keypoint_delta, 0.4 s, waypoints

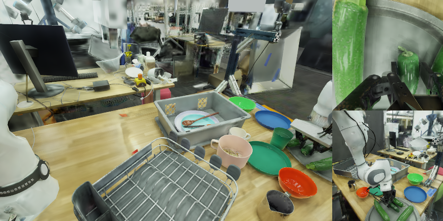R 641 524 520, 16 99 6, -43 1 90, 39. Camera 546, 1 54 84, 100 -2 0

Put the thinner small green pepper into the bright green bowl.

R498501499503500499499499507
